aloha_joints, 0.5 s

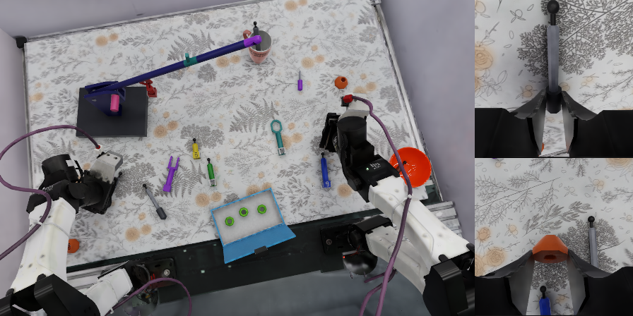R joints 10 68 28 -4 16 18, 297 -289 58, 73 -16 -67, -23 -97 -2, 37. L joints 15 85 45 -42 9 46, 222 366 20, 17 -11 -98, -53 -85 0, 18. Camera 116 9 883, 18 -3 -98, -18 -98 0
[0.257, 1.476, 0.777, -0.739, 0.150, 0.810, 0.19, 0.182, 1.189, 0.484, -0.078, 0.284, 0.312, 0.41]

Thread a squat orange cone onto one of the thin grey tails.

[0.257, 1.476, 0.777, -0.739, 0.151, 0.810, 0.00, 0.216, 1.282, 0.346, 0.223, 0.353, 0.317, 0.00]
